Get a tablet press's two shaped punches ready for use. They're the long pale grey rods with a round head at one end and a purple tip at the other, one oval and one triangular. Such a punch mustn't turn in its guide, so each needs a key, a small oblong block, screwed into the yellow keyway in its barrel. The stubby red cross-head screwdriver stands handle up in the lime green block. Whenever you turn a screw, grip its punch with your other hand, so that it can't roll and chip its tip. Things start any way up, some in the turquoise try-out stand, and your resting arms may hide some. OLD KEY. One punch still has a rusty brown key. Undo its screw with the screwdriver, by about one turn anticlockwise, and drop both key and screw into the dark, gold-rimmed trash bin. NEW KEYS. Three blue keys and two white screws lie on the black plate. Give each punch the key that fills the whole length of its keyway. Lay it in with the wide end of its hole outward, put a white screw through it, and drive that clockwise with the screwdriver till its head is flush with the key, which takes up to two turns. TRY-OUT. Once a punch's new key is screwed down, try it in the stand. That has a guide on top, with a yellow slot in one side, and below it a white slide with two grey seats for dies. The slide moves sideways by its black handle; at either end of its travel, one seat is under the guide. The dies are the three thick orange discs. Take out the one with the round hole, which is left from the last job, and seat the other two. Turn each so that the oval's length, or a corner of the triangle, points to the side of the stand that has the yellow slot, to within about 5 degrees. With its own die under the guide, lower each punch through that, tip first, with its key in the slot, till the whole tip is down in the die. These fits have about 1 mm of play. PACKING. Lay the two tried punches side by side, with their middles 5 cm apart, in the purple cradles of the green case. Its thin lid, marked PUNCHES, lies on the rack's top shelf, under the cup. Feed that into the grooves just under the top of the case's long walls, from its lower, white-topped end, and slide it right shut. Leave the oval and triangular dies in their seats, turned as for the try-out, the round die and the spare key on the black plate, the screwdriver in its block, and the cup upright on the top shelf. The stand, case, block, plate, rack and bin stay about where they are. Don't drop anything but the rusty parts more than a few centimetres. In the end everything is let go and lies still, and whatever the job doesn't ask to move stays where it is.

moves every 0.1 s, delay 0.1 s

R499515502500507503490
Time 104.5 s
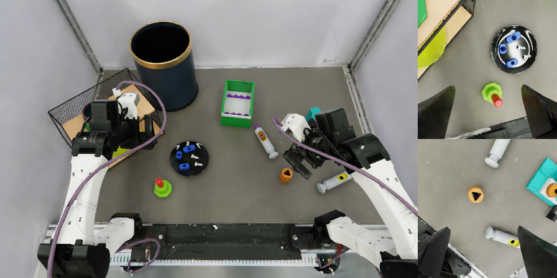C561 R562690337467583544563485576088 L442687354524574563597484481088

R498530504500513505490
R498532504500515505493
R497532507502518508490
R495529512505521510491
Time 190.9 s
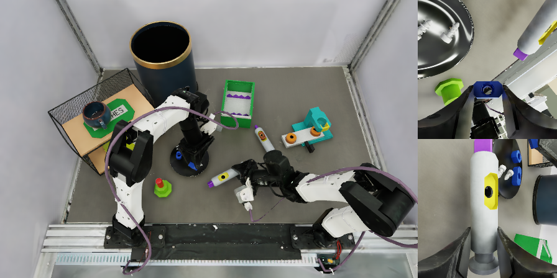C561 R511729340411543512467418547032 L483717343526590465562456435037

R482501495519473511490 L515496490506524482490
R486496496515480510490 L515496491507524481490
R489489499511486509490 L515496491507524481490
R492484501508492508490 L515496490507524481490
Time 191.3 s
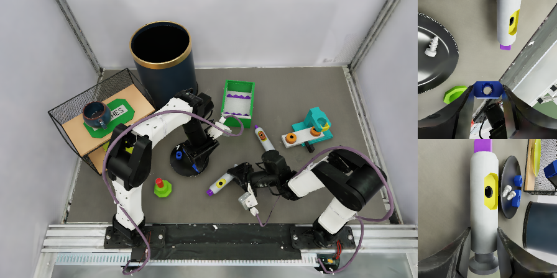C561 R509732338408539501464413533032 L486715340531588463542453422037

R495486502505495506490 L516497491507524480490
R498492502502497504490 L517498490507524480490
R499495502500498502490 L517498490507524480490
R500497501 L517498491508524480490
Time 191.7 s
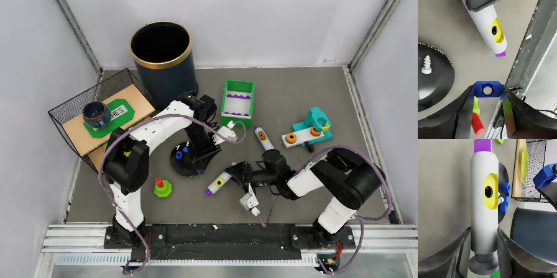C561 R507729338406534499467410528032 L489713337535585461516453413037

L517498491508524480490
L517499491508523479490
R501502499 L518500490508523479490
R501502499 L518501490508523479490
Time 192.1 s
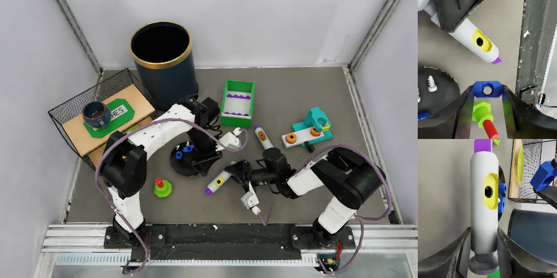C561 R507728339406533498468409527032 L493712334539582458489459409037

R501502500 L519501491509523478490
R501502500 L519502491509523478490
L519503491509522478490
L519504491509522478490
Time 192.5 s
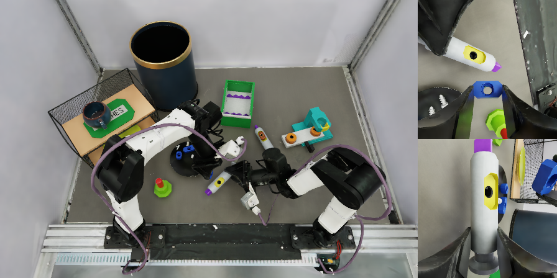C561 R507728338406534498467410528032 L496712331543578455463470412037

L520504491509522477490
L520505491509522477490
L520505491509522476490
L520509492509521476490
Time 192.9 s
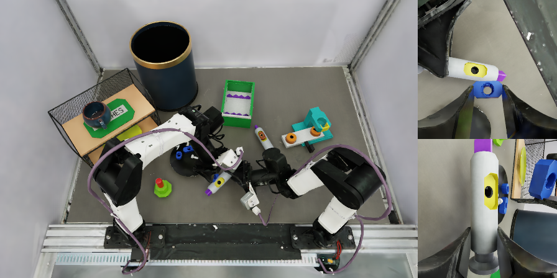C561 R507729338406534498467410528032 L500713328547574452442485420037

L518512493508520477490
L516511495506515481490
L512511499504510486490
L509510501502506490490
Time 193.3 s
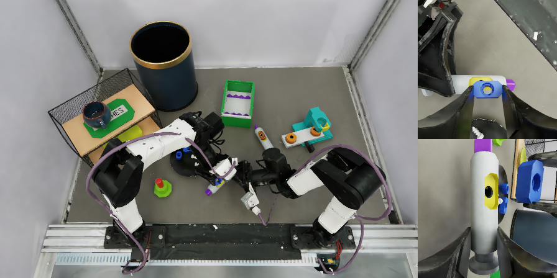C561 R507728338406534498467410528032 L502715327550571449428500430037

L506512501501504493490
L504514501499502495490
L503516502498501496490
L502517502498500497490
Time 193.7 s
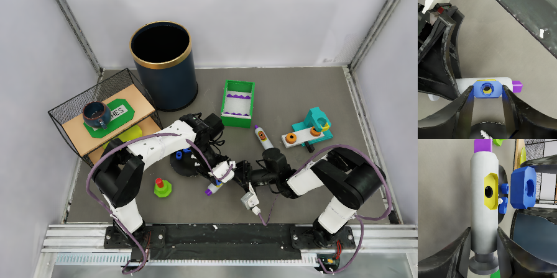C561 R507728338406534498467410528032 L503716327550570449426505433037

L502515502497500497490
L502514500496500498490
L502512500496499498490
L502512500496499498490
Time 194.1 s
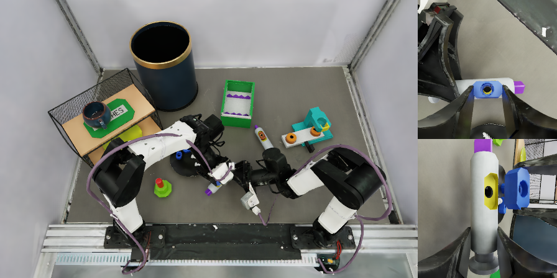C561 R507728338406534498467410528032 L503718327550570449425507435037

L502511500496499498490
L502511500496498499490
L501510500497498499490
L501506501
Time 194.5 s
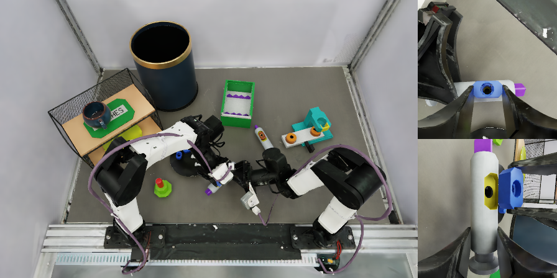C561 R507728339406534498467410528032 L504720327551568448425506434037

L501501501
L501499501
hold
hold
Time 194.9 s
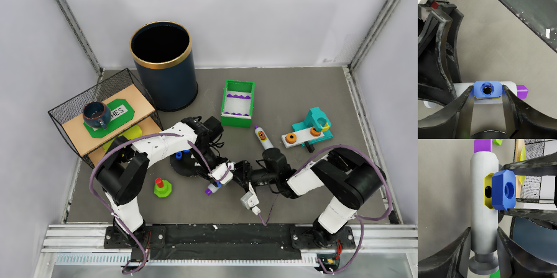C561 R507728339406534498467410528032 L504720327552567448425507434037

hold
hold
L498502501497500499490
L497504503495500497490
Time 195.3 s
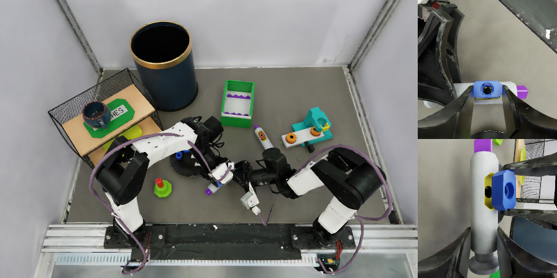C561 R507728339406534498467410528032 L504720327553567448426506433037

L497505503495501497490
L498505502497501497490
L498505500499503498490
R499499498 L498505500
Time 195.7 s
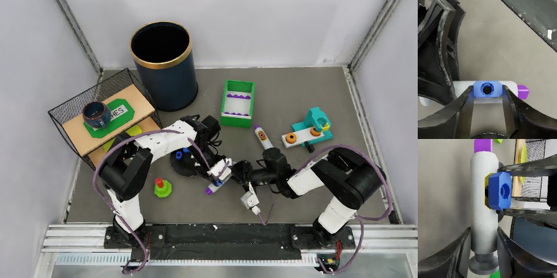C561 R508729339406535499467410528032 L504722329555563446427505432037

R499499498 L497507501
L497506501
L497505500
L497505500
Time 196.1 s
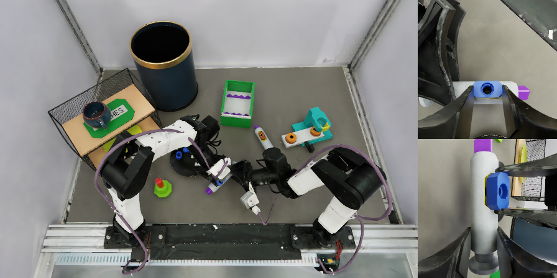C561 R508729339406535499467410529032 L504722329556562445427506432037

L497505500
L497505500
L497505500
L497505500
L497505500
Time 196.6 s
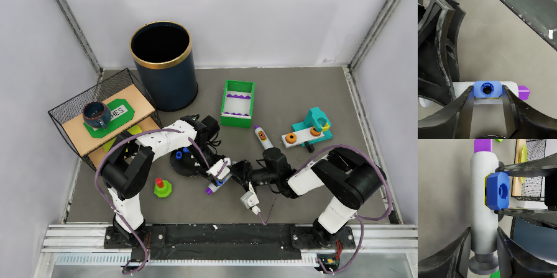C561 R508729339406535499466410529032 L504722329556561444426506433037

R499498500 L497504500
R499498500 L497504500
R499498500 L497504501
R499498500 L497504501
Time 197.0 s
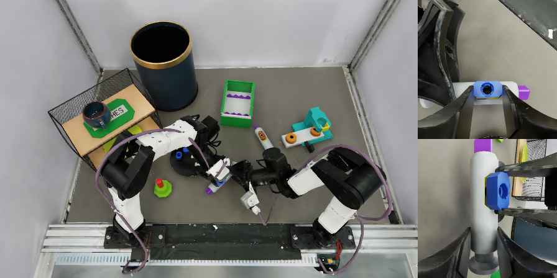C561 R508729339406535499466410529032 L504723329556561444426507433037

R499498500 L497504500
R499498500 L499503499500503504490
R499498500 L501502498500507505490
R499498500 L501501497500507505490
R499497500 L501500498501505503490
R498496500 L502498498503496500490
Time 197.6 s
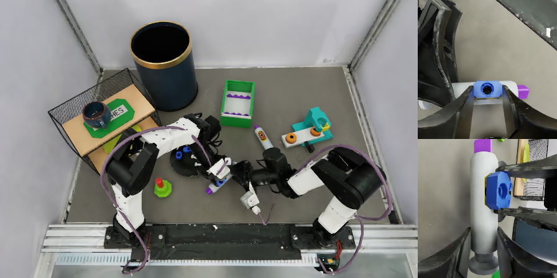C561 R508730339407536499466411530032 L504723329553561441423505436037

R498496500 L503498499505487498490
R498496500 L503498498504487498490
R498495500502499502490 L503495500503490499490
R498495502 L503496500499501504490
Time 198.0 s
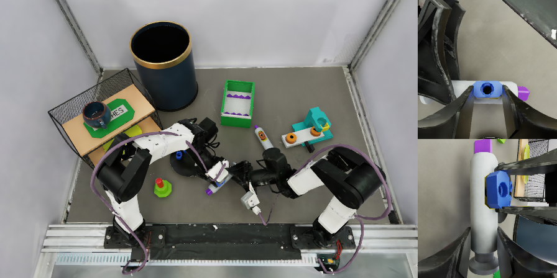C561 R508729339406535498466411529032 L504723328559562448429510430037

R499497501 L503498498497510506490
R499497501 L503497499498510505490
R499498501 L502498497499508504490
R499498500 L500500497502501500490
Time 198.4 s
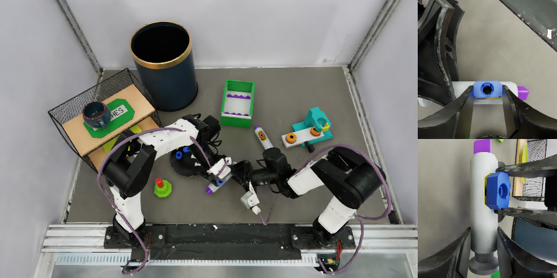C561 R508729339406535499466411529032 L504723329554562443425504434037

R499498500 L501501500504495498490
R499498500 L500501500503494499490
R499497500 L500501501502495500490
R499497501 L500501502500498502490
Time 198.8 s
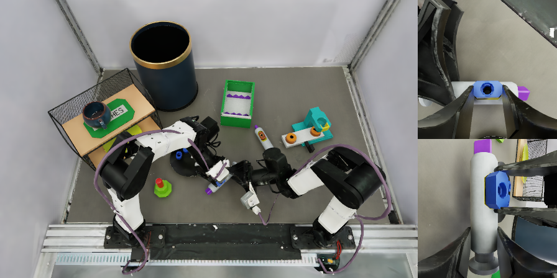C561 R508729339406535499466411529032 L504723329557562446427508433037

R499498501 L499502501500500503490
R499498500
R499498501
R499498501 L500502501
R499498501 L500502501
R499498501 L500502501
R499498500 L500502502
R499498501 L500502502
R499498500 L500502502
R499498501 L500502501
R499498500 L500502501
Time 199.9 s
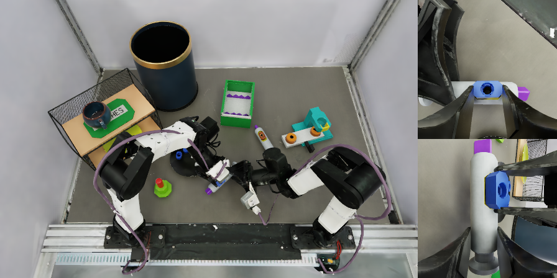C561 R508729339406535499466410529032 L504723329556562445426508433037

R499498500 L500502501
R499498500 L500502502
R499498501 L500502502
R499498501 L500501503499504504490
R499498500 L500501504498507505490
L500500504498507505490
L500500503500505503490
L501500503503495499490
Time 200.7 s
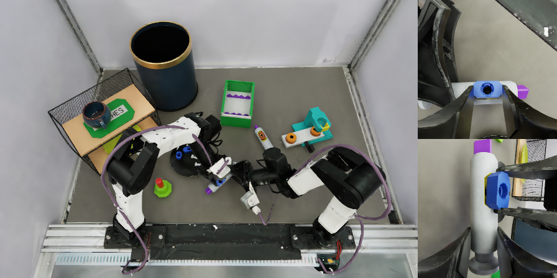C561 R508729339406535499467410529032 L504723329551561440423503437037

L502500504506486496490
L502500504505486497490
L504499504504489498490
R501500502 L505499505500500503490
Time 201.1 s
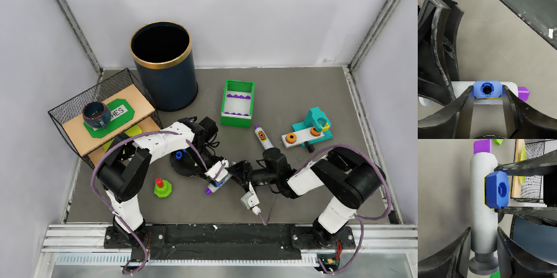C561 R507728339406533498467410528032 L503722328558562447428508431037

R502503502 L504501503498509505490
R502503502 L503501504498509505490
R502502501 L501501503500507504490
L500503502503500500490
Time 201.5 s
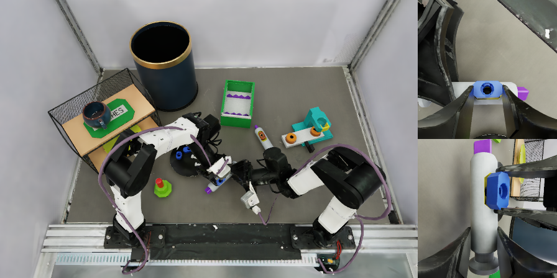C561 R508728339406534499467410528032 L504722329553562442425503434037

L500505502505494498490
L501506502504494498490
L500505501503494499490
L501504503501497502490
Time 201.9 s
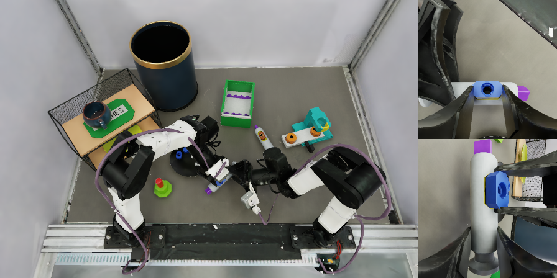C561 R508729339406534499467410529032 L504723329556561445426508433037

L500505501500500503490
L499504501500500504490
L500504502500500504490
L500504503500500503490
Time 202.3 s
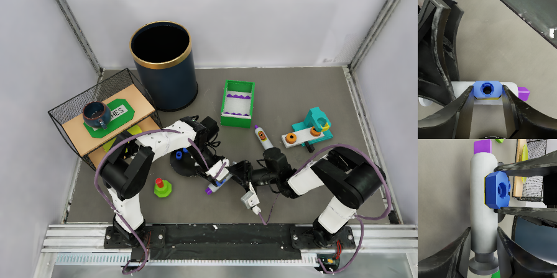C561 R508729339406535499466411529032 L504723329556561445426508433037

L500504503
L500504503
L500504502501499503490
L500504502501499503490
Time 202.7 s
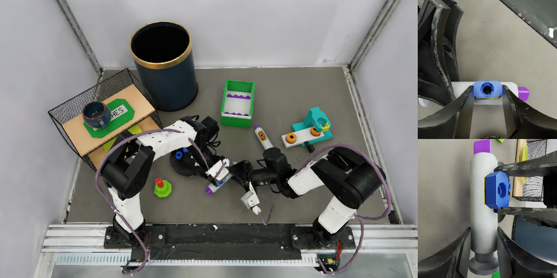C561 R508729339406535499466411530032 L504723329556561444426508434037

L500504502501499503490
L500504502501499503490
L500504502501499503490
L500504502501499503490
L500503503501499503490
L500503503501499503490
L498502503500503504490
L497501503499507505490
L496501503499506505490
L496501502500505504490
L497502502503495501490
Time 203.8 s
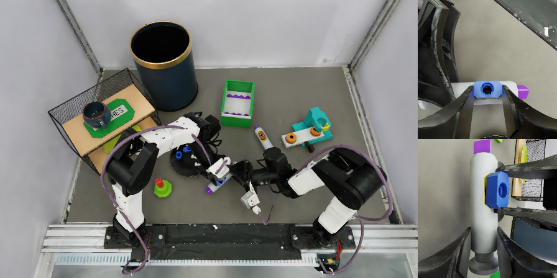C561 R508729339406535499467410529032 L504722329552561440422505437037

L499501503504486498490
L499501503504486499490
L500500504503489500490
R501502502 L501500505500500504490
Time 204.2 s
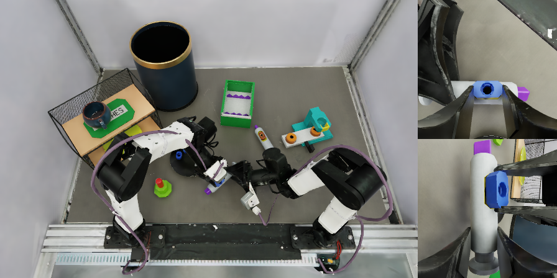C561 R507728339406534498467410527032 L503722328559561447428510431037

R502504502 L500502503498508507490
R502504502 L500502503498508507490
R502504501 L499502502500506505490
R500503499 L497504501502499502490
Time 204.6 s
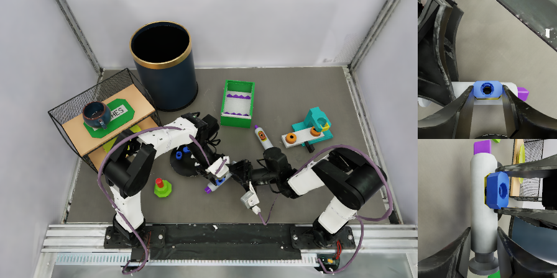C561 R508728339406534499467410528032 L503722329554561442424505435037

R500503498 L499506502504494500490
R500503498 L499507501503493500490
R500502499 L500507501502494501490
R499502499 L500507502500497504490
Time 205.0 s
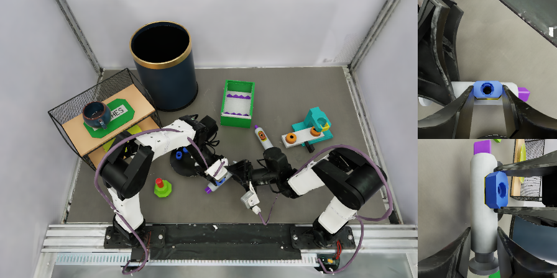C561 R508728339406534499467410528032 L503722329557561445426510434037

R499502499 L499508501499500505490
L498507501499500505490
L499507502499499505490
L499505502500499504490
